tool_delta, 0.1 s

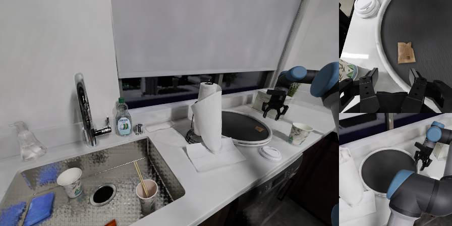R 671 365 788, -31 87 -38, -56 15 81, 55. Camera 465, 2 42 91, 100 -4 0

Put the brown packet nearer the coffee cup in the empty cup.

R500526522494527483501
